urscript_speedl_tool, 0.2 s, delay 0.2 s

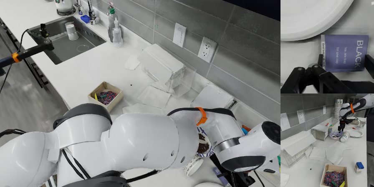R 350 754 221, 2 100 1, -45 0 89, 73. Camera 769, 0 76 64, 100 0 0

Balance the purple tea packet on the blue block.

speedl(in_tool([0.001, 0.001, -0.224, 0.00, 0.00, 0.00]), a=5)
rq_move(159)
